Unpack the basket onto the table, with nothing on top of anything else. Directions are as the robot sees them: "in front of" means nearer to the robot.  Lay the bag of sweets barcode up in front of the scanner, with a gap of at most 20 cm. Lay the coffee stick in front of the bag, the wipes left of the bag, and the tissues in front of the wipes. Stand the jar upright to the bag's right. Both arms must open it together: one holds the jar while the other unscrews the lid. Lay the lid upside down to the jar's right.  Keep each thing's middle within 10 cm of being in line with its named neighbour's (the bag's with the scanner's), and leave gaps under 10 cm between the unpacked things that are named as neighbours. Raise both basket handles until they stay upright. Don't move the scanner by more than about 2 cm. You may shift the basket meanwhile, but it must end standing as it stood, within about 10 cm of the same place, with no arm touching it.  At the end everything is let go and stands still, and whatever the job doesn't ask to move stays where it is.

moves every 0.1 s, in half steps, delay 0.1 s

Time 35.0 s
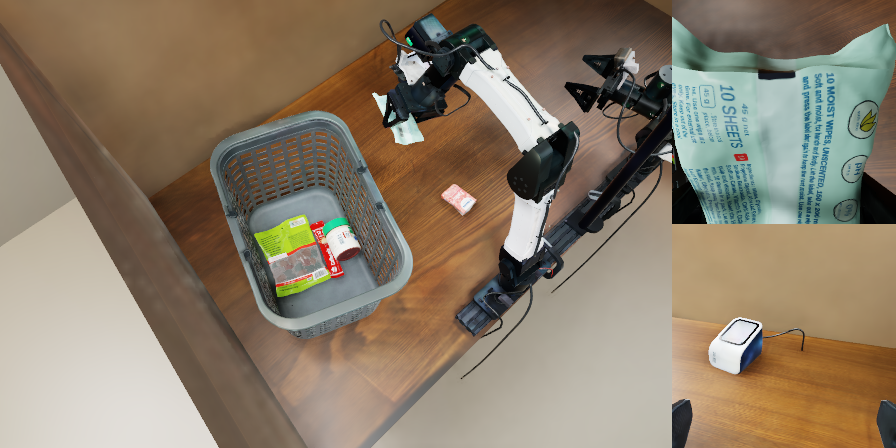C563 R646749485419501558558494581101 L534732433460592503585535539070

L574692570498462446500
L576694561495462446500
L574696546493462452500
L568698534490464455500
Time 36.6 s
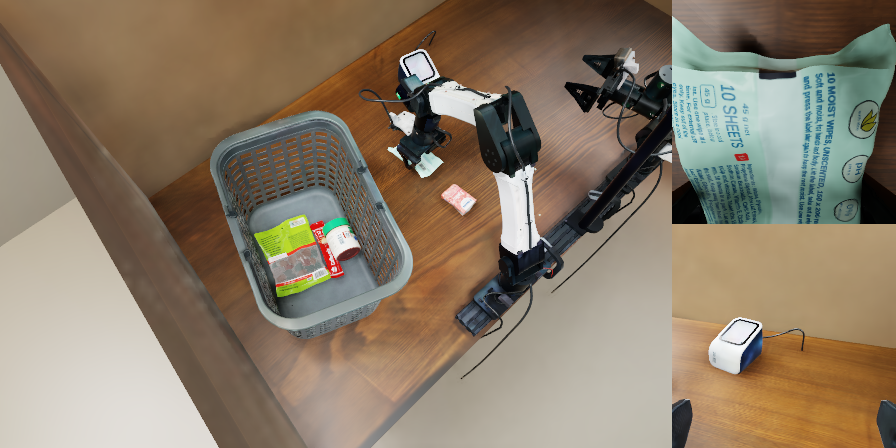C563 R646749485419501558558494581101 L552793449500600499575501567070

L501510493
hold
hold
hold
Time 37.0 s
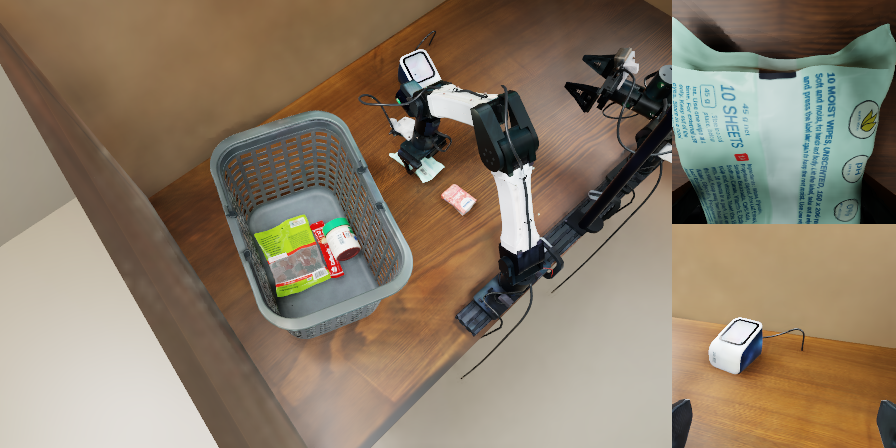C563 R646749485419501558558494581101 L553796448501600497575501567070

L497500500499500502518
L499498502499500502518
L499468502500500500510
L497438500
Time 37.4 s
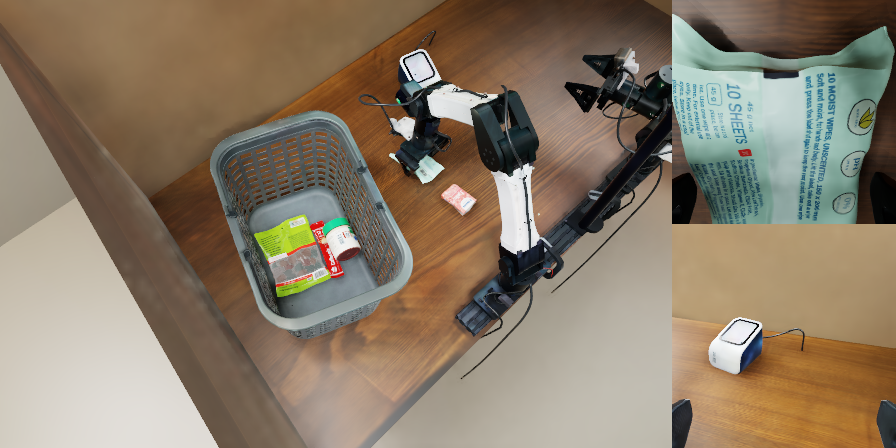C563 R646749485419501558558494581101 L553796448501600497575501567087

L485384506508504506500
L467338517518506513500
L453304513529512522500
L441292505536514525500
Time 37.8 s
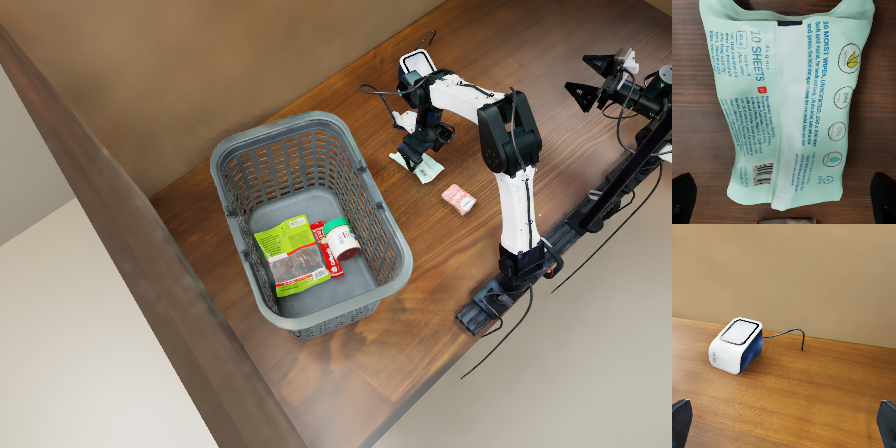C563 R646749485419501558558494581101 L553783446503600494576502565087

L436300480537516528500
L435312466534518531500
L435320450531520534500
L433320443532520537500
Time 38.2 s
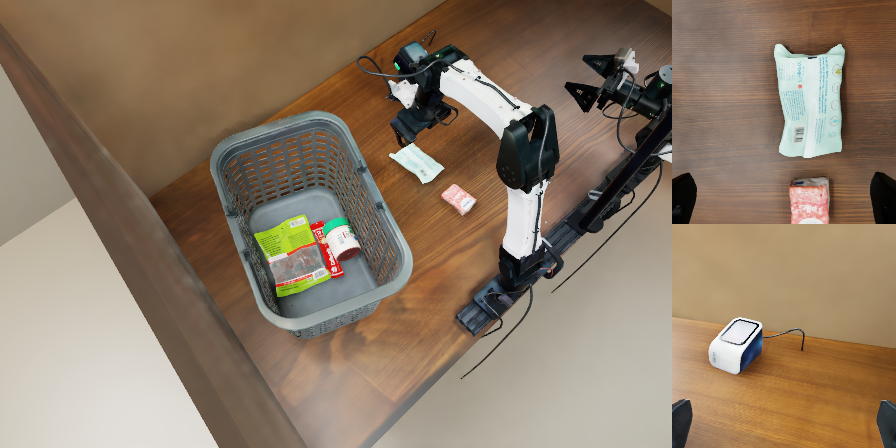C563 R646749485419501558558494581101 L544755443492599511579500562087

L426326436532518540500
L421332429532516540500
L408352426529512537500
L397368427529512534500
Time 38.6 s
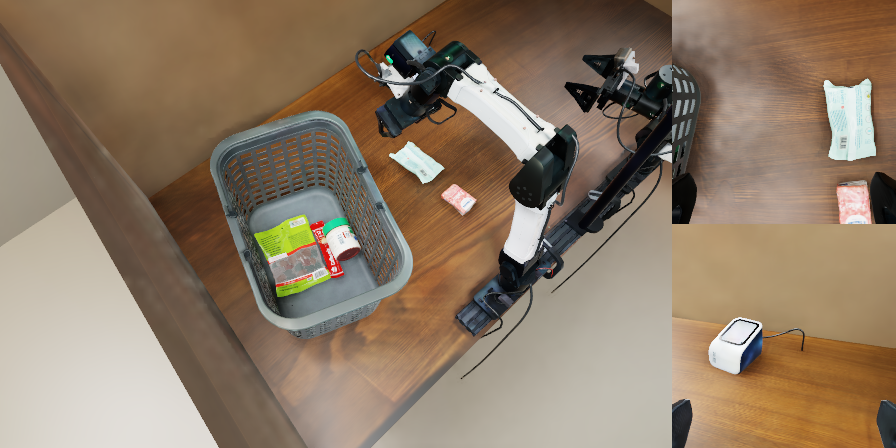C563 R646749485419501558558494581101 L530731432474593526580505560087

L386398428527510527500
L378422431525508523500
L373466433518508515500
L375494432517510511500
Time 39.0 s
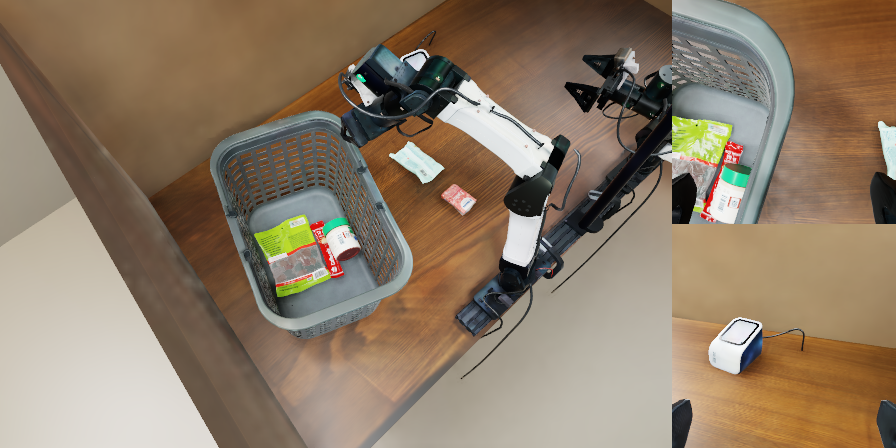C563 R646749485419501558558494581101 L508716417460584537577509564087

L384516424514512509500
L392528417510514506500
L426556417500520500500
L453580416492528494500
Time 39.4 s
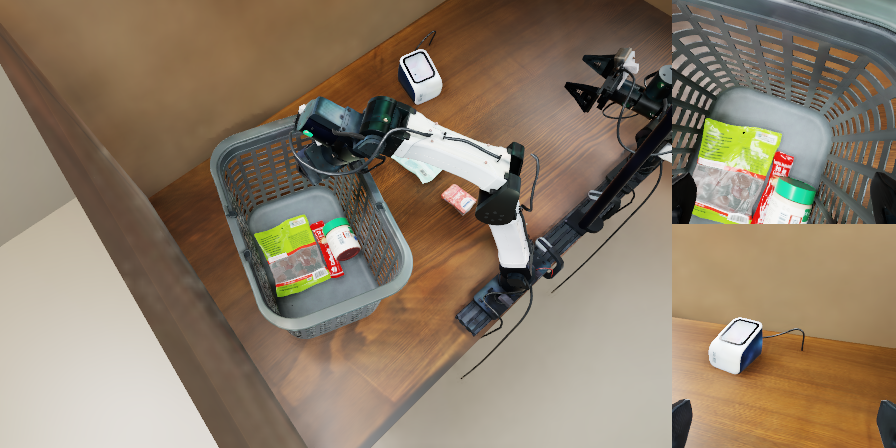C563 R646749485419501558558494581101 L487724401460583539575506565087

L506604434483538480500
L542624447474546468500
L568636468472552458500
L577642476470552452500
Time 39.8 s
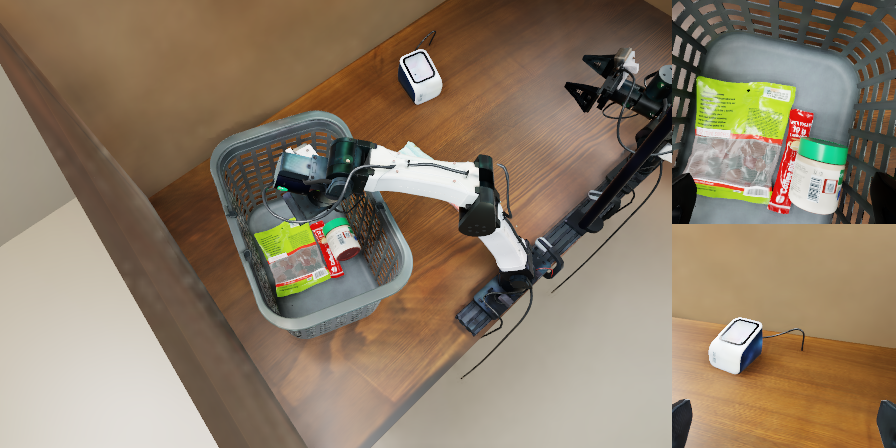C563 R646749485419501558558494581101 L488742389479591535584498553087

L561626480476540454500
L543606486481530461500
L522560492490520478500
L511524499496512492500
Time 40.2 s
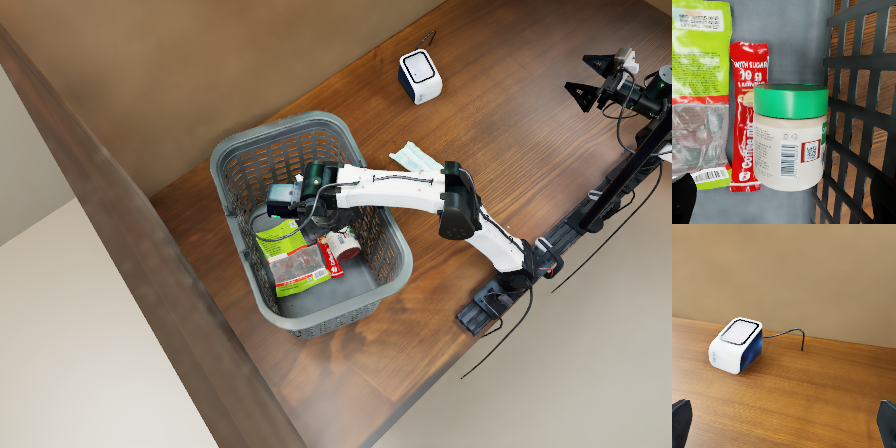C563 R646749485419501558558494581101 L496763385510596526590480539087

L506496502500508500500
L506492505500506500500
L505492504
L505492504
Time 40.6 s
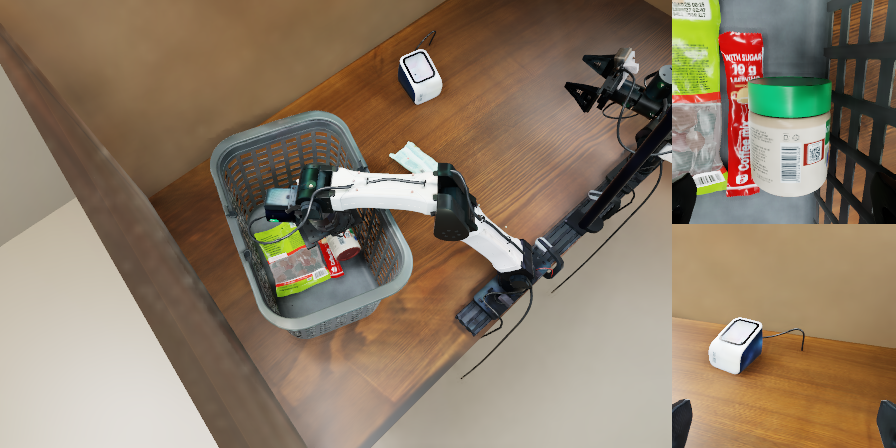C563 R646749485419501558558494581101 L497766385513596524590479537087

L502492504
L499492504
L497492503
L496492502
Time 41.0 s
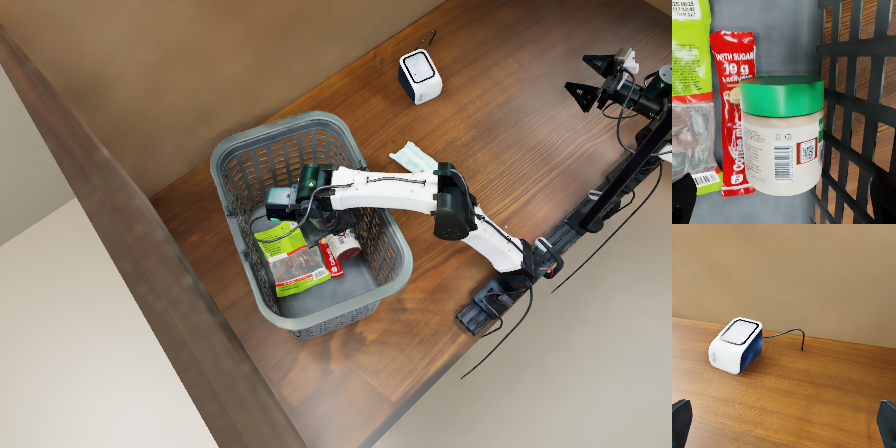C563 R646749485419501558558494581101 L498765385514596524591478536087

L497496500
hold
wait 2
L502512501497500500495
L503524503496500499495
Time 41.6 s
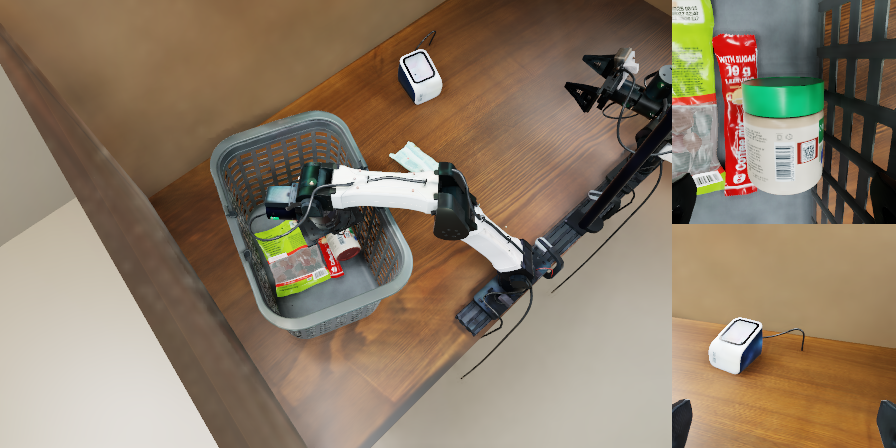C563 R646749485419501558558494581101 L498765386513596524591479535086

L507540504493502496493
L510550503491500495493
L513556500494500495495
L516554500494498495500
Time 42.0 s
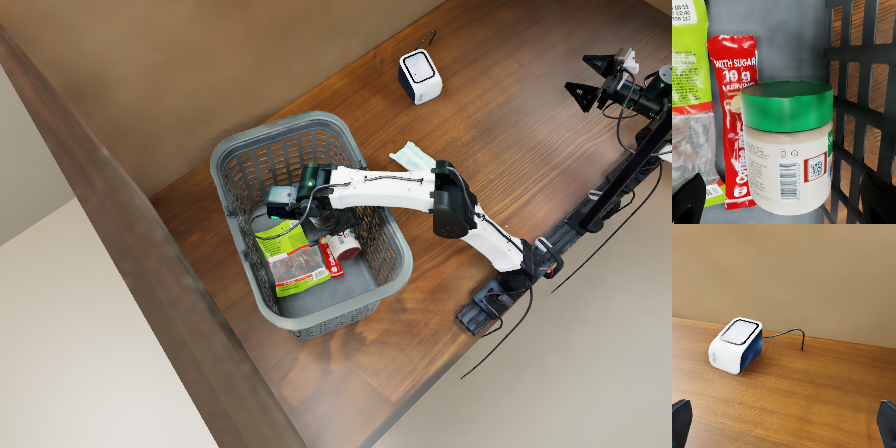C563 R646749485419501558558494581101 L498770387514597521592479534077

L514538499495498496500
L511528499
L508524499
L508524496
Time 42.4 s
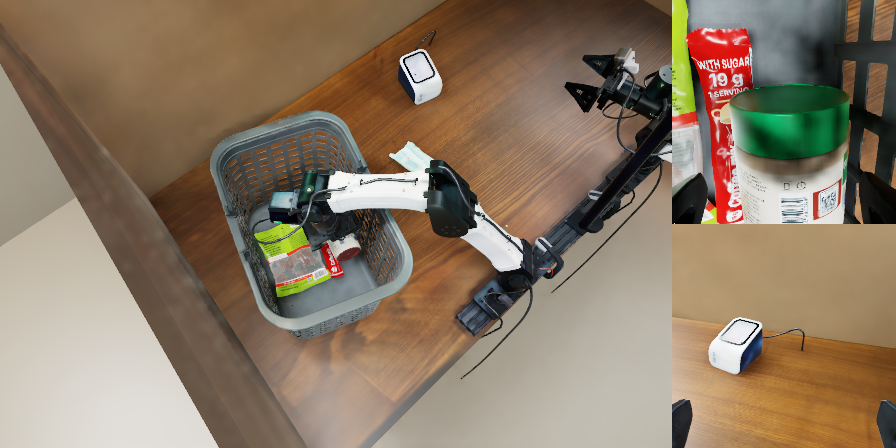C563 R646749485419501558558494581101 L499777387516597519592479533076

L510520498
L507512498
L507512498
L504514498
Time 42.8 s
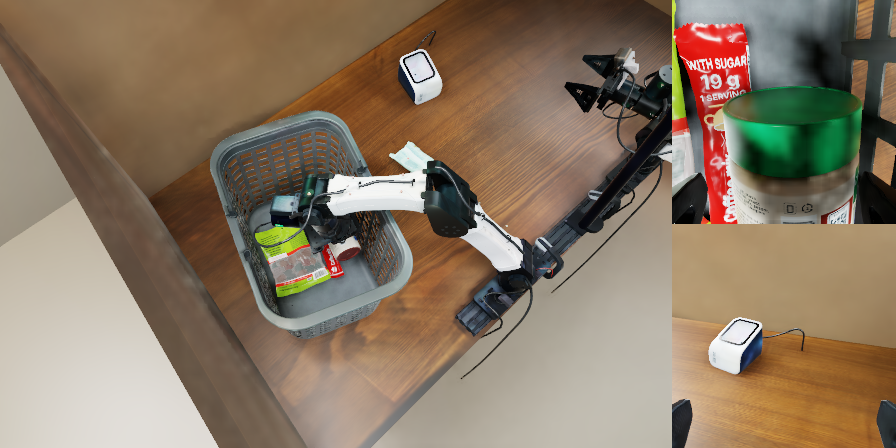C563 R646749485419501558558494581101 L499780387516597519592478533076

L505520497
L504520495
L504514495
L504506495
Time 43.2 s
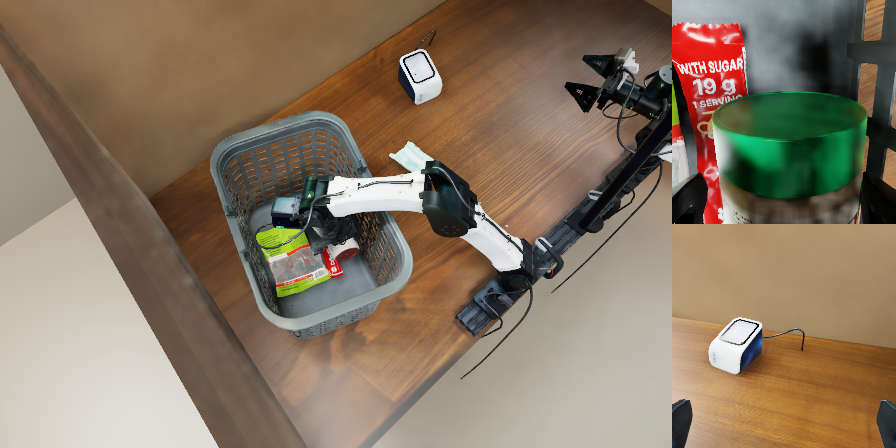C563 R646749485419501558558494581101 L499783387516597519592478533076

L504504495
L504504495
L504504495
L504504495
L504502495
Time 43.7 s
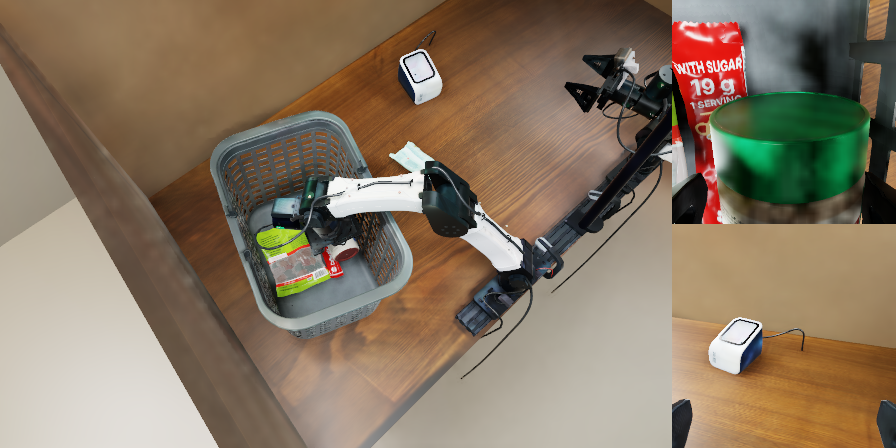C563 R646749485419501558558494581101 L500783387516597519592478533076

L503498497
L501494498
L498492499
L498492499
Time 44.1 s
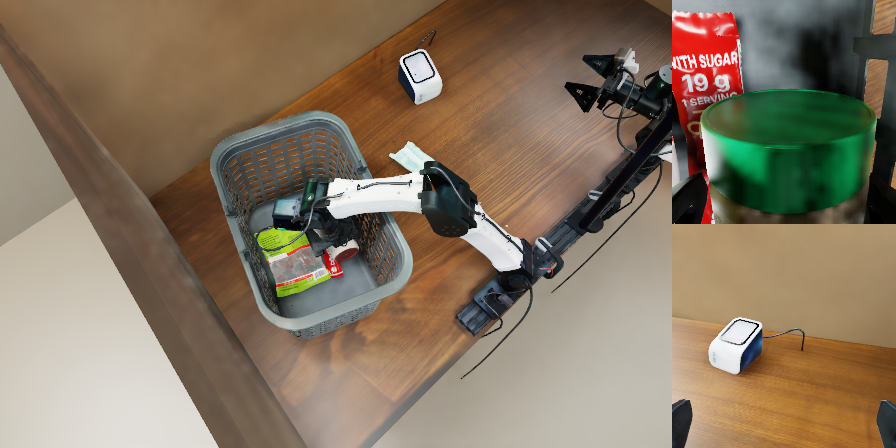C563 R646749485419501558558494581101 L500784387517597518591478534076

L497492500
L499494502
hold
hold
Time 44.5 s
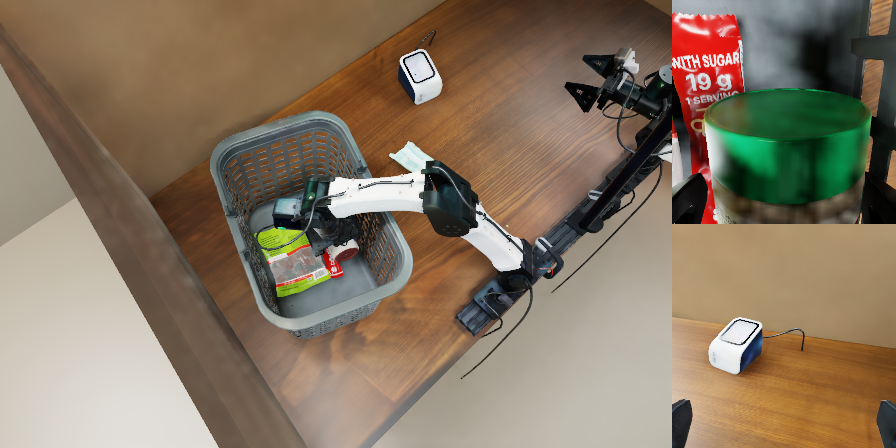C563 R646749485419501558558494581101 L500784387516597519591478535076

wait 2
L500500500500500500494
L500500500500500500494
L500500500500500500488
L500500500500500500488
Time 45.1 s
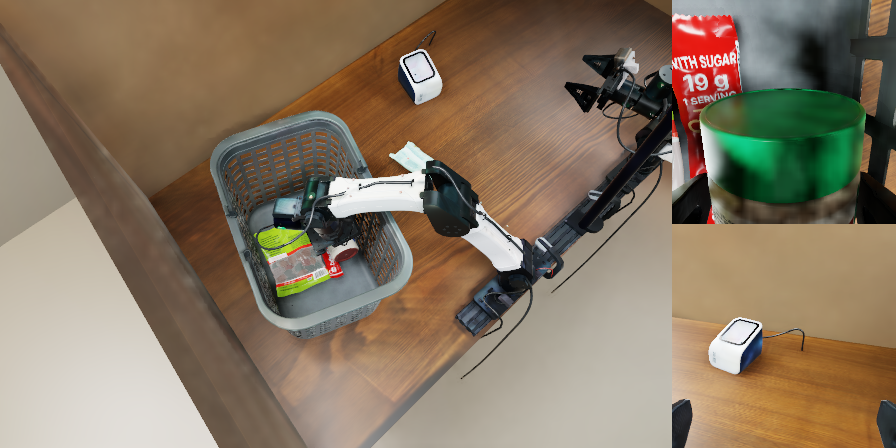C563 R646749485419501558558494581101 L500783387516597519591478535068

L500502500501500498488
L500502500501500498494
L500502500500500500494
L497478500502500501494
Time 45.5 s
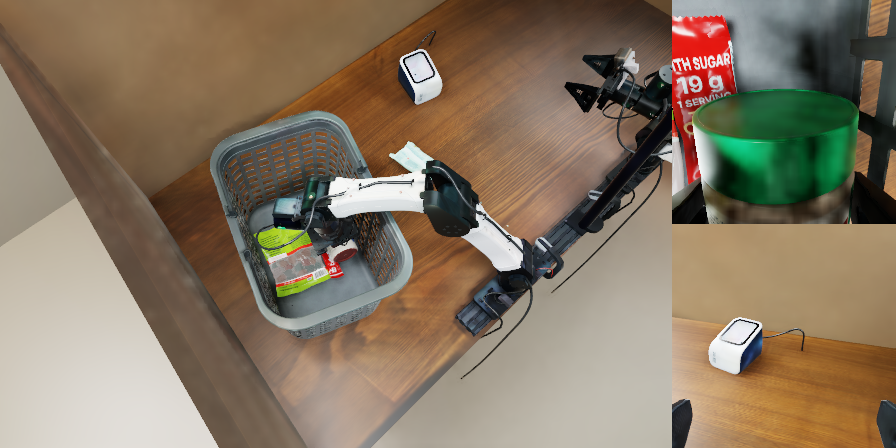C563 R646749485419501558558494581101 L500783387516597519591479535065

L494452498502500504504
L481422497504500511500
L464396496505500522500
L460390492507500526500
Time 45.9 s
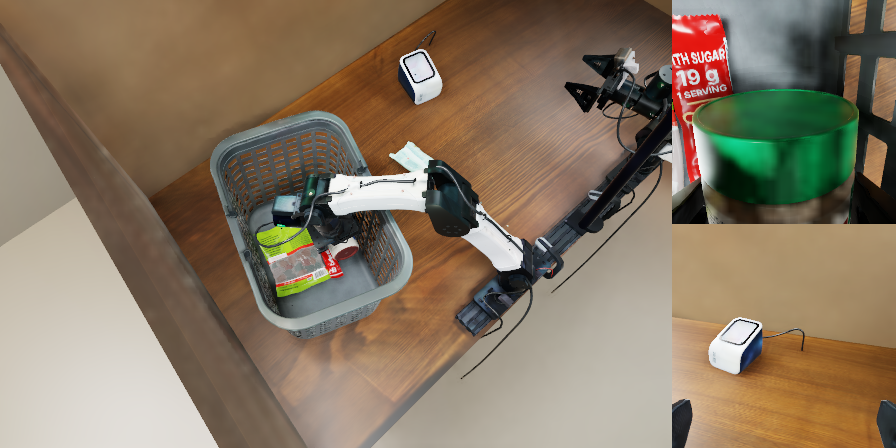C563 R646749485419501558558494581101 L500778387516597519591478535065

L464396490507500526500
L474430491506500518500
L485460496504502511500
L491478498503502505500
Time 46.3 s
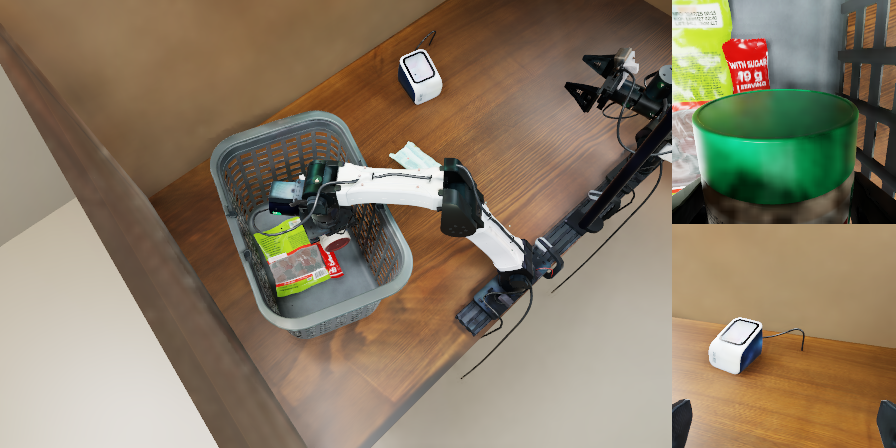C563 R646749485419501558558494581101 L495766386506598520593487535065

L494480498
L493482499
L493482499503502505500
L494486500
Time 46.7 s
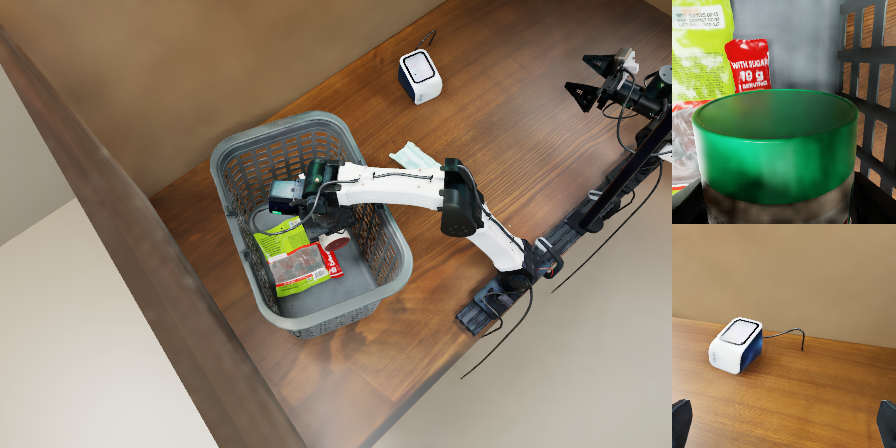C563 R646749485419501558558494581101 L495765386505598520593488535065

L497490500
L499492502
L499494502
L500496500
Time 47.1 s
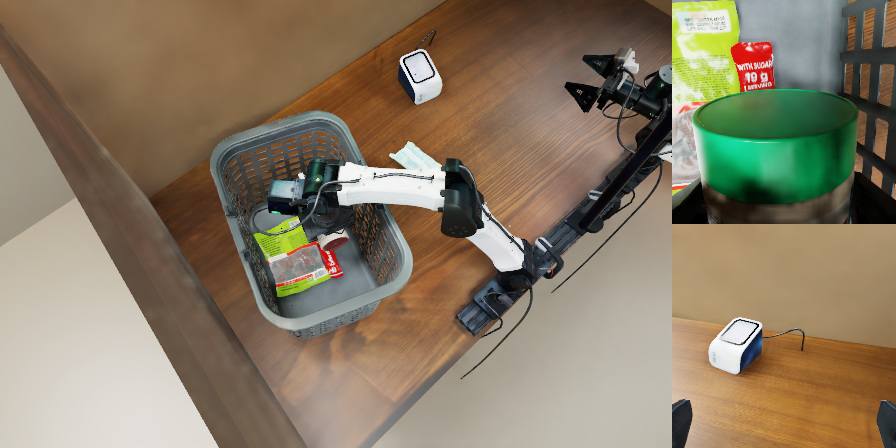C563 R646749485419501558558494581101 L495764386504598521593489534065

L500496500
hold
hold
hold
hold
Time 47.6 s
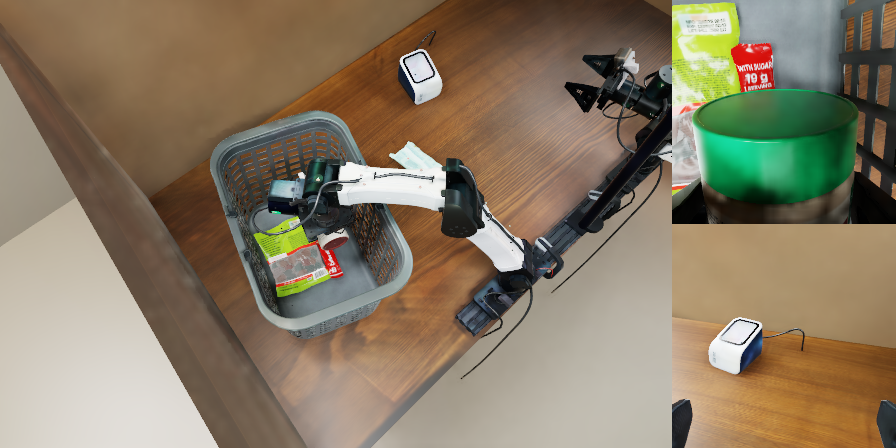C563 R646749485419501558558494581101 L495764386504598522593489534065

hold
hold
R505498507494504498489 L492460506503500515500
R508496512490508497489 L484420516507502529500
R516490521482516493495 L476374538513506550500
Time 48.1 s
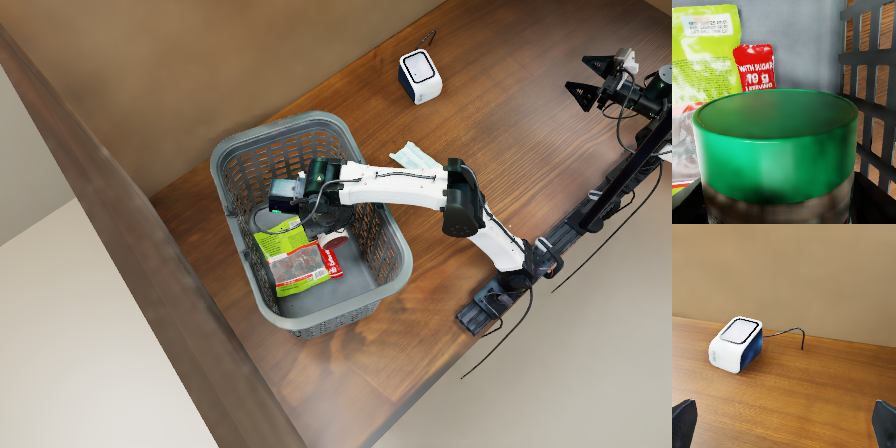C563 R646749485419502559558494581093 L494761386501598522594491534065

R524478531478522492500 L466352560519510565500
R529472537474528491500 L475352583522514568500
R531472541472530493500 L491370602522518560500
R528472542471530494500 L511398614521522549500
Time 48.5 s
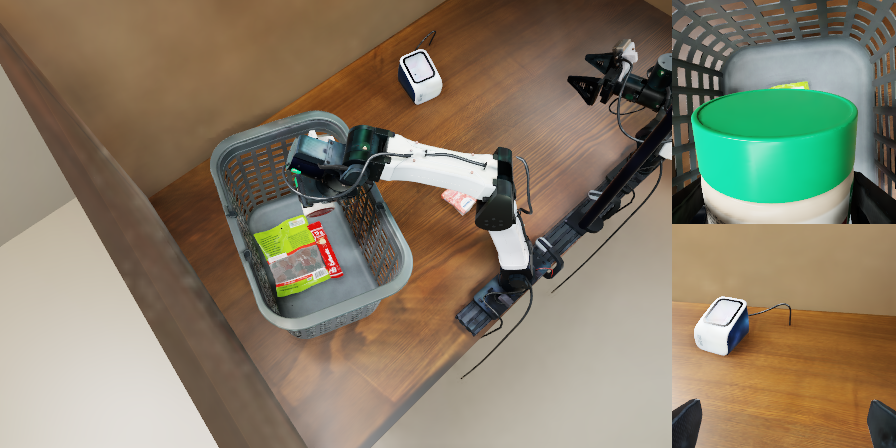C563 R649749489425517564565500576091 L488733393463587532591528530065

R528474542471532494500 L523414619522520542500
R525474539468532494500 L542430624524520536500
R525474539470532496500 L557438628524520533500
R525472539470532496500 L581464631525520523500
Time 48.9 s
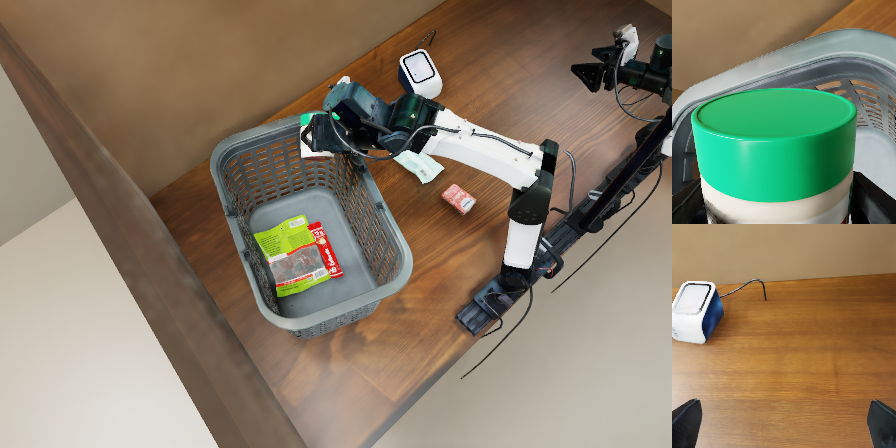C563 R652747493436534569575508566091 L492712413442565549581554524065

R523474538470532496500 L593486632524520515500
R518474538471530497500 L603526626520516501500
R515476538471530497500 L604550619516512493500
R513478537471530497500 L604578606513508485500
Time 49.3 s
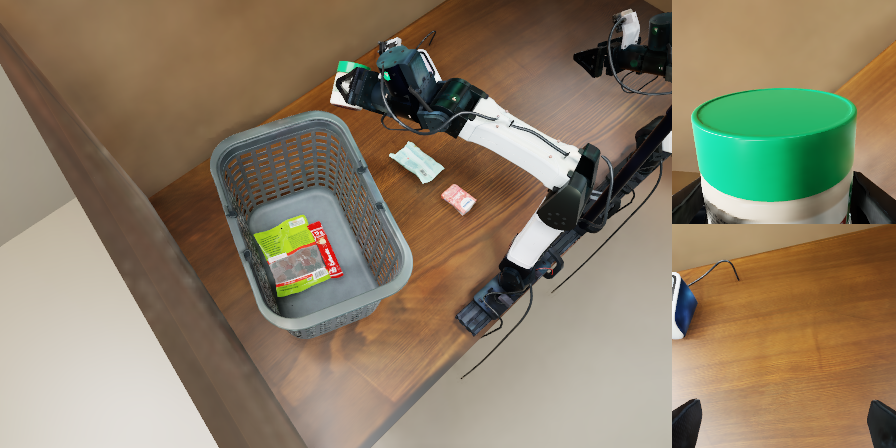C563 R655745498447551568583515553091 L510704435443547567576563520065

R512478536471530497500 L602588599513504482500
R509478536471532497500 L603600592510502479500
R505478535470532498500 L604606587508500478500
R502480535470532498500 L604610582506500477500
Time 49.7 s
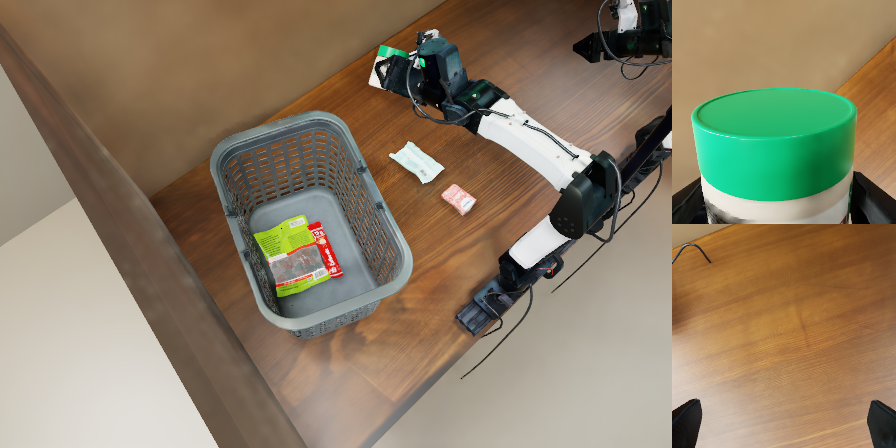C563 R656744502459566563590519539091 L530714453454544577580557516065

R499482536472532500500 L602612578508498475500
R495486535473532498500 L605612575509498476500
R493488533473532498500 L607612574508498475500
R490488531473532498500 L609614576509498474500
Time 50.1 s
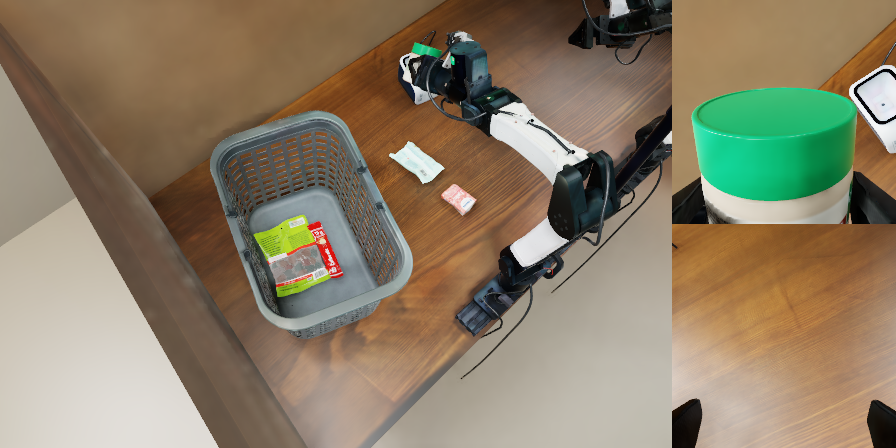C563 R655744506471580552595520523091 L550726468464540584586549514065

R486492530473532498500 L608622580509496471500
R484496528473534498500 L612632581507498470500
R483498527473534498500 L613634579507498470500
R479502525474534497500 L616630574511498468500
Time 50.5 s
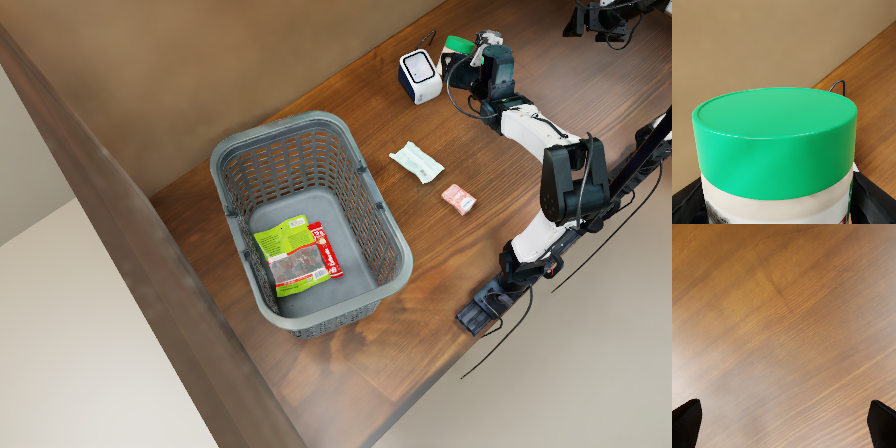C563 R653744509481590540598519504091 L572735482475532591592538512065

R474504522474534497500 L619628566511498468500
R470508517475532495500 L621636555511500465500
R467510514475532495500 L622642547511502465500
R465514510475532495500 L617658535510502464500
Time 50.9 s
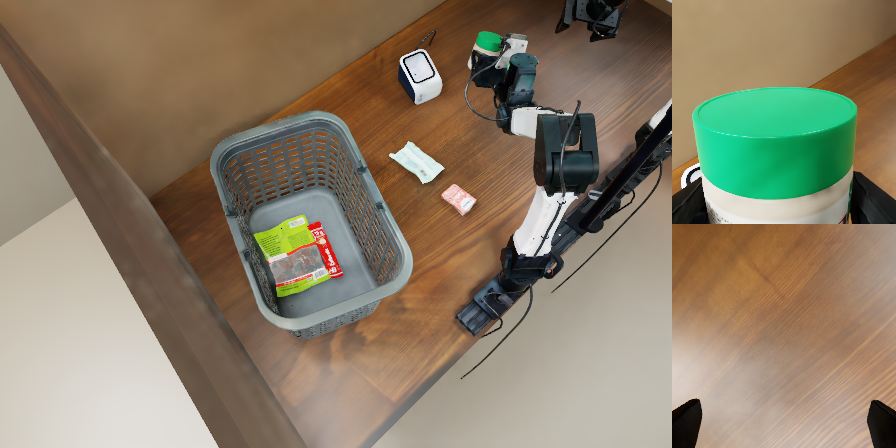C563 R649746511490596526598514486091 L594746496486519597597522510065

R461516509474532494500 L613672524507502464500
R459520502474532494500 L581686506500500472500
R457520501475532495500 L553690492495496478500
R463518498480528496500 L519662487490492487500
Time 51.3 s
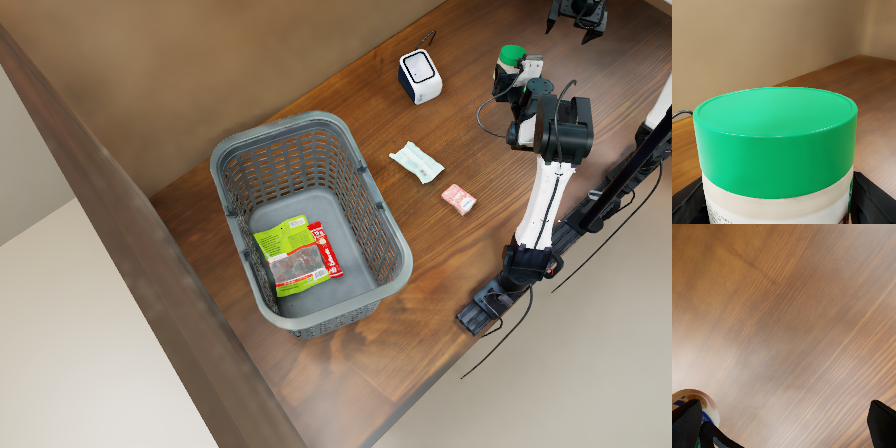C563 R645749512499599512595504470091 L613765501495509599600506504065

R466514497484524497500 L500632487489490491500
R475508495490516499500 L493580489494492495500
R483504496494510500500 L495548493497492497500
R488502495 L497532495498494499500
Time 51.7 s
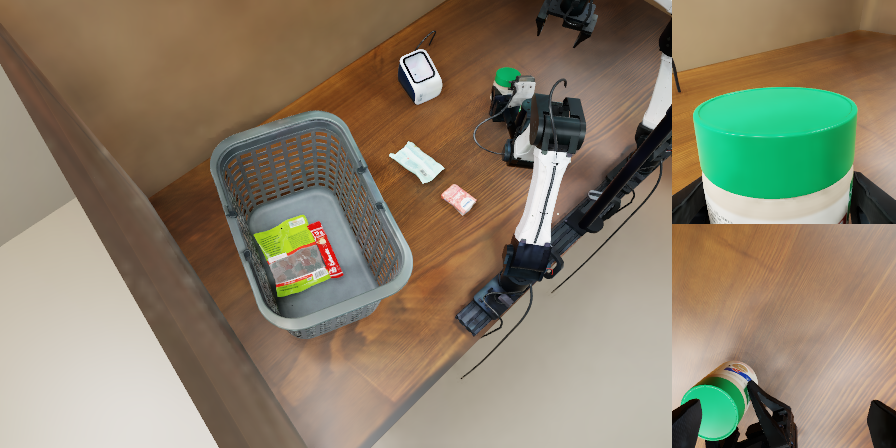C563 R641751513502600504591500459091 L614781500495513599600503505065

R488502498 L497532495497494497500
R490502497 L496536492497494497500
R490502497 L496536492496494499500
R493504496 L498532493496494499500
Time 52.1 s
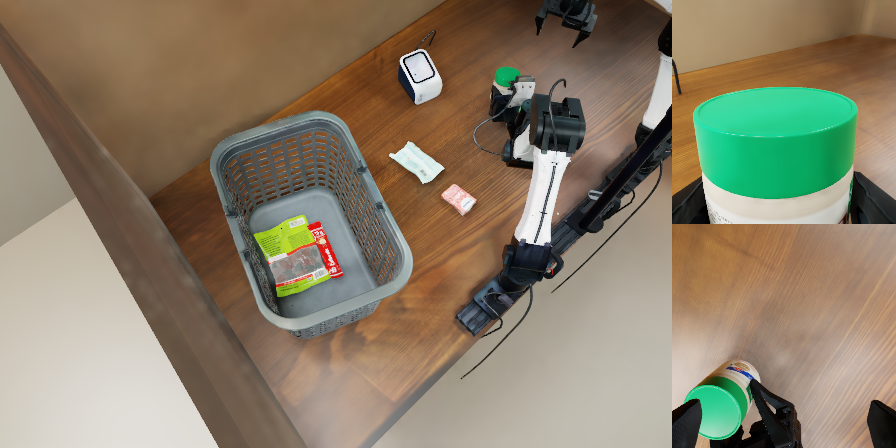C563 R641751513502600504591500458091 L614782500494512599600502506065

R496502499 L500520494
L501508496
hold
hold
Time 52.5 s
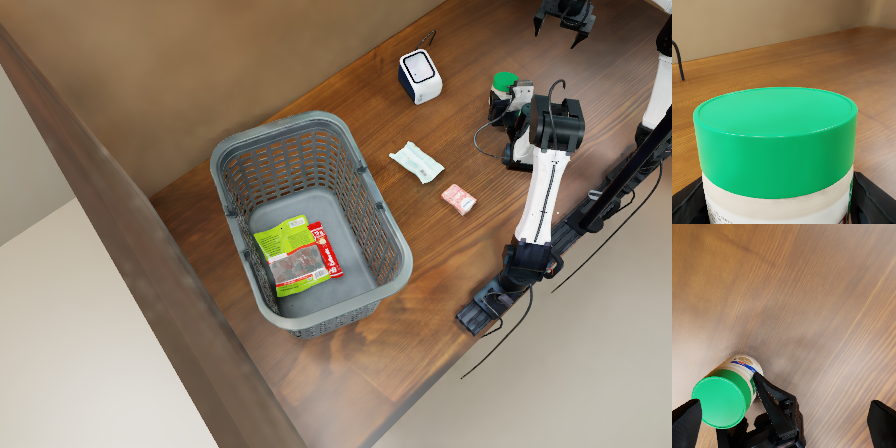C563 R640751512502600503591500458091 L614785499492513599600502508065

hold
R482508487495502503500 L501506496500502500514
R462516476489504507500 L502510491499502502511
R443524462482506509500 L503518487497502500506
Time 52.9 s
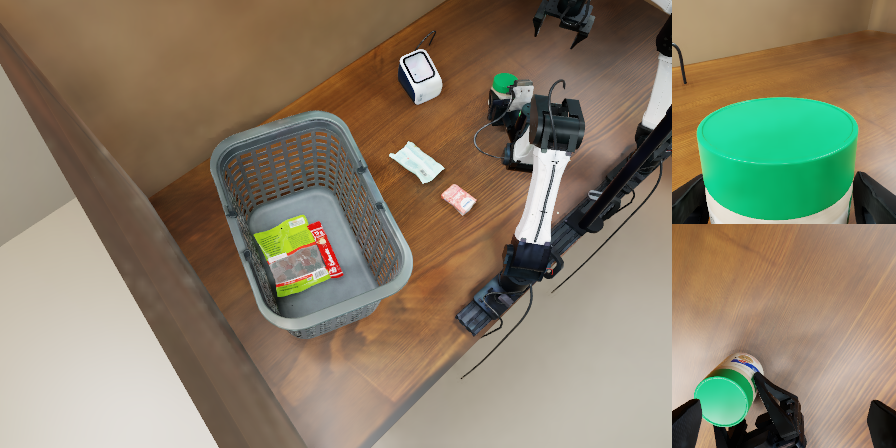C563 R639752512501600502591500457091 L614783500491511599600501509073

R432528456477508512500 L503528481493502502500
R440524463480508512500 L503534481492502501500
R444520464481510513500 L500538479490500502500
R449516468484510513500 L500538479490500502500
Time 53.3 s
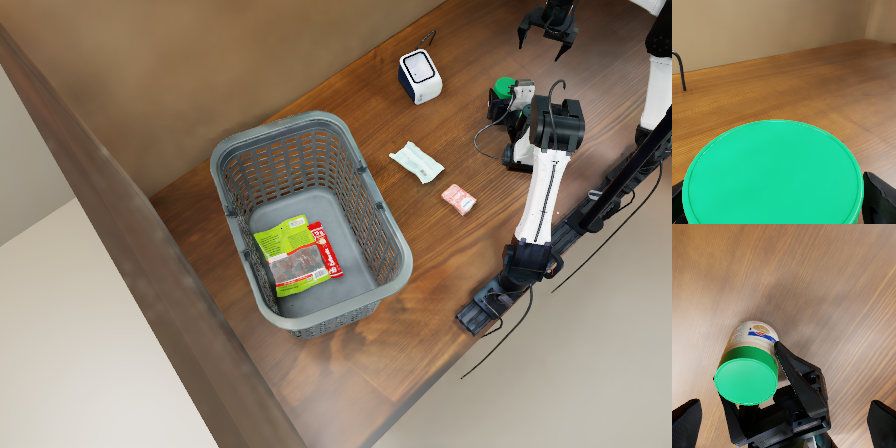C563 R629757505497600491590498456091 L614783499492509599600501508077

R452514470485510511500 L500538479490500502500
R457514477487508510500 L498536480490500502500
R468510486491506508500 L498534480490500502500
R472508490494506508500 L499532483490502502500
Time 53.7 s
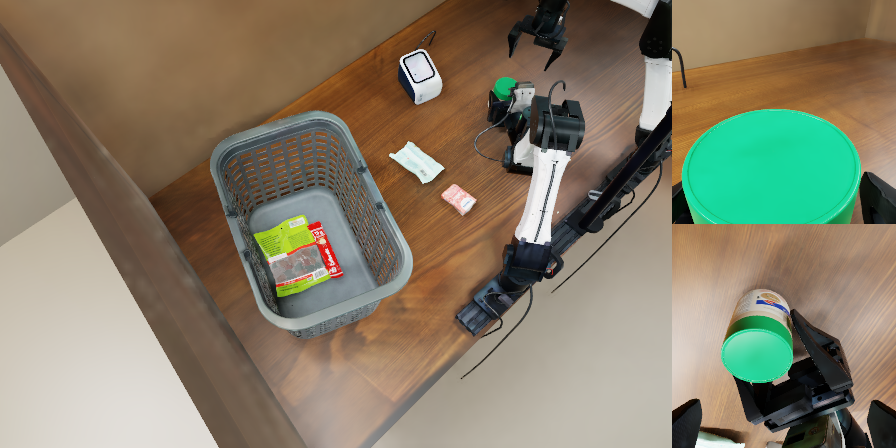C563 R623759500493598483588498453091 L614784498491509599600501509077

R475506492494504508500 L499532483490502502500
R476506491495504506500 L497532485490502502500
R478508492495502506500 L497532485490502502500
R478508492495502506500 L499524489490500502500
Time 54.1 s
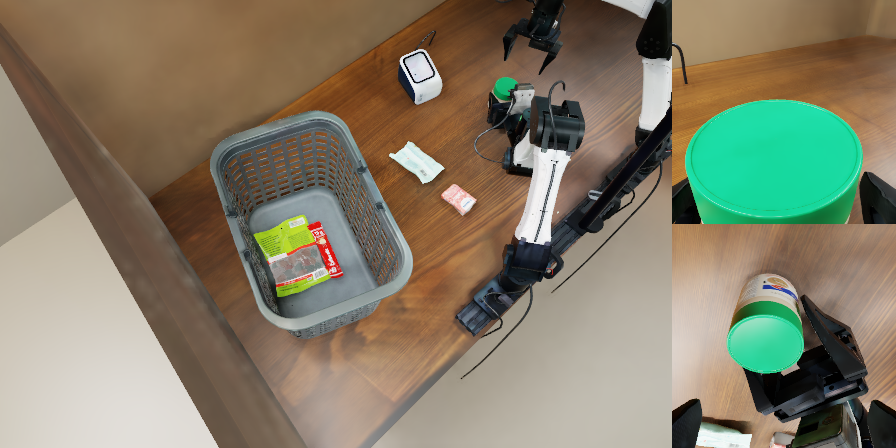C563 R620760498491598480587498451091 L614785497491510599600501509077

R478508492495502506500 L498514493
R480508493496504505500 L500506497
R484504494 L500502500
R488502498
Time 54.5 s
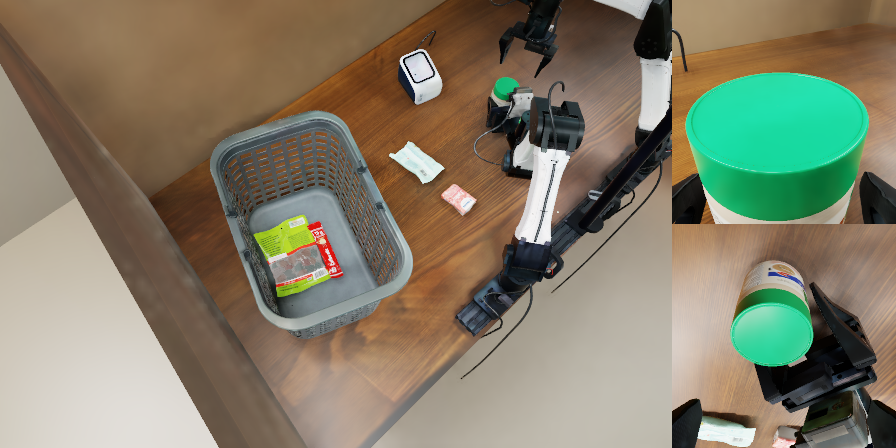C563 R617761497489597478587498451091 L614787496491513599600502509077

R493502502
R495502503
R495502503 L500496500
R495502503 L500496500
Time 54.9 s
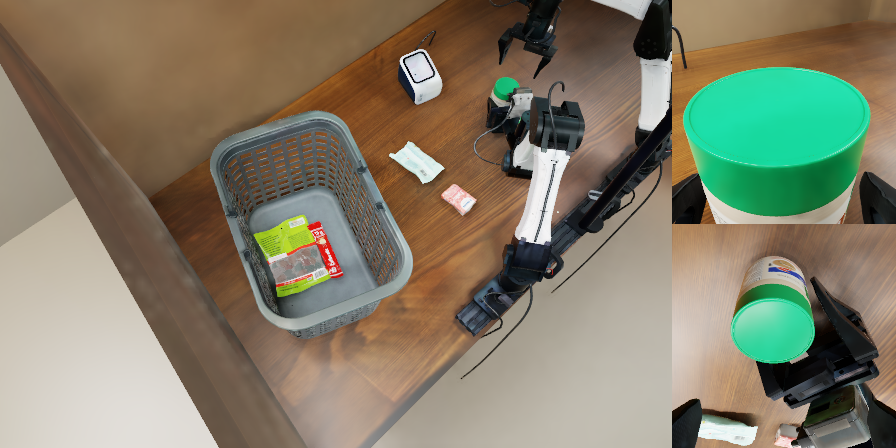C563 R617761497489597478586499450091 L614788496491514599600502509077

L500494500
L500496500
L500496500
L500494500
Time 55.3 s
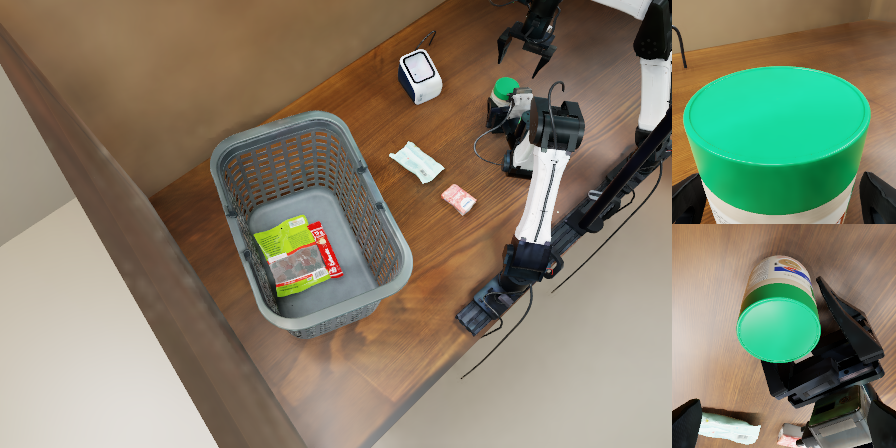C563 R616761497488597478586500450091 L614788496491514599600502509077

L500494500
L500494500
L500494503
L500494503
R499526502 L500494503503500500460
R494550500 L502496501503500500460
R502544494 L500496503503500500460
R505546491494500495500 L500498503503500500460
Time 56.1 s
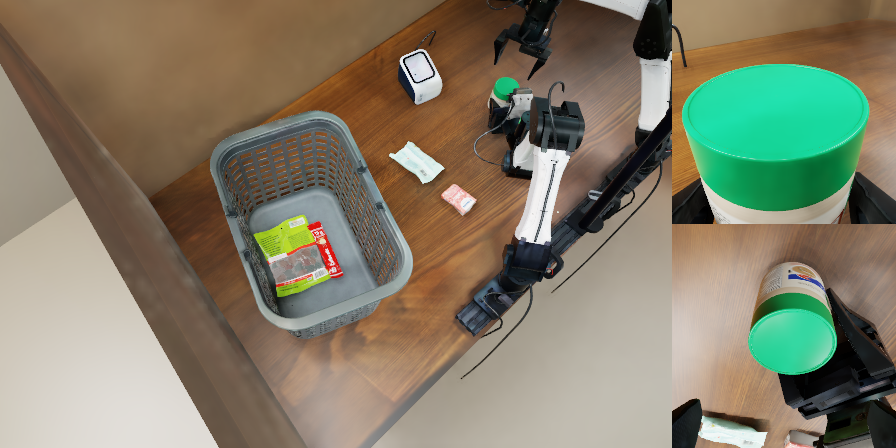C563 R614765498486597479586502450091 L614788496491514599600502508065

R502542494 L500498503503500500460
R504546493
R506542490
R505534491 L500500503
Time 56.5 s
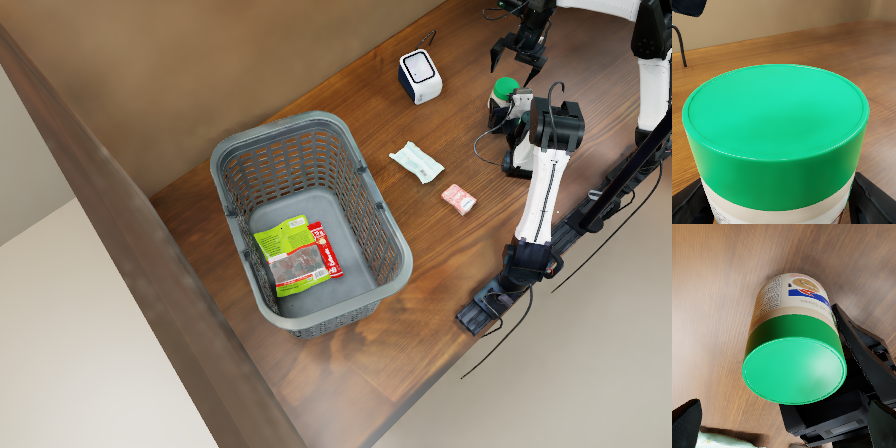C563 R614772498486597479586501449091 L614788496491514599600502508065

R506528492
R506526492
R506524492 L502504501
R506524492 L502506501
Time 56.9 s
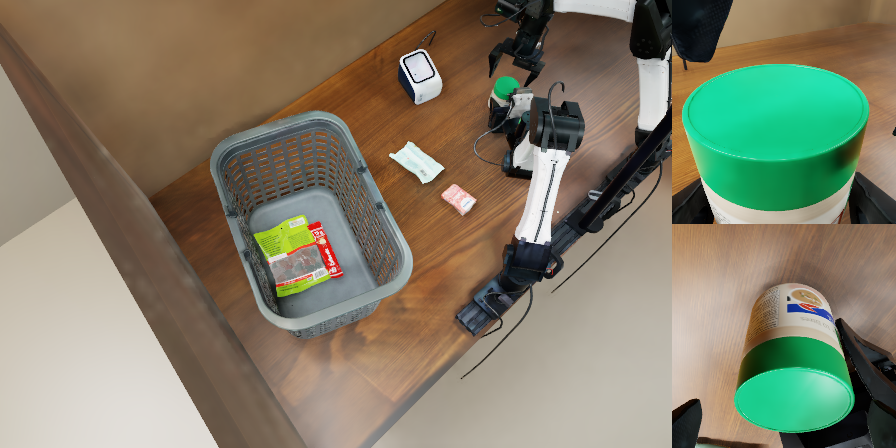C563 R614776498486597479586501449091 L614788496491513599600502509065

R506524492 L502504501
R506518492 L502502501
R506512492
R506508492
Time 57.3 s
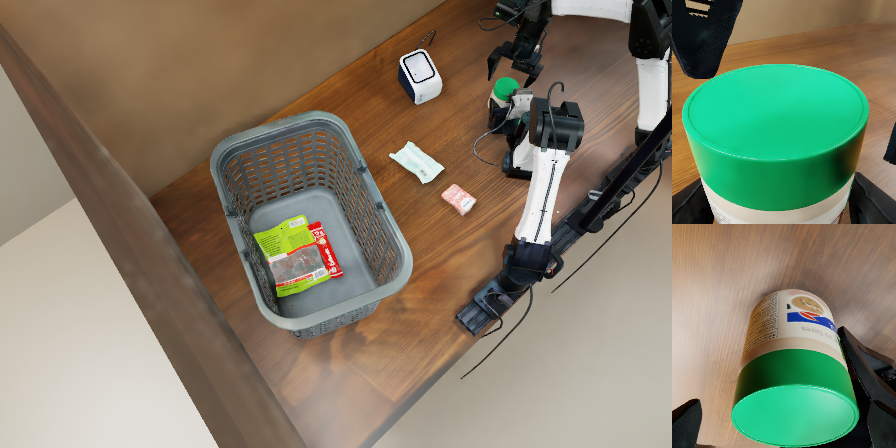C563 R614778498486597478586501449091 L614788496491513599600502509065

R506508492
R506506492
R505506494
R502502494
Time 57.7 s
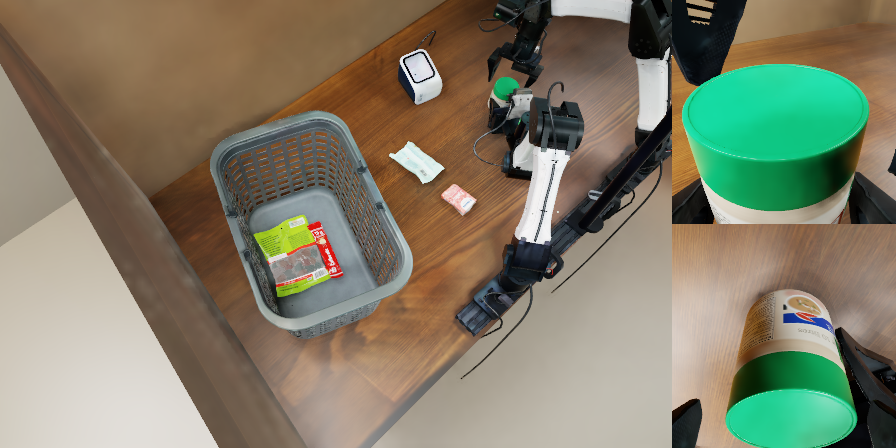C563 R614779498487597478586500449091 L614788496491513599600502509065

R501502496
R501502496
hold
hold
